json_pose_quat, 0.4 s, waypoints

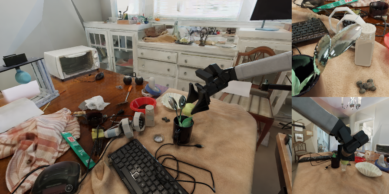R 509 -82 98, 60 69 -42, 74 -67 -3, 60. Camera 373 522 509, 46 -73 -51, -85 -53 0
{"arm": {"position": [0.509, -0.082, 0.098], "rotation": [0.233, -0.772, -0.334, -0.488], "gripper": 0.060}}

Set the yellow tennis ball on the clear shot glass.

{"arm": {"gripper": 0.074}}
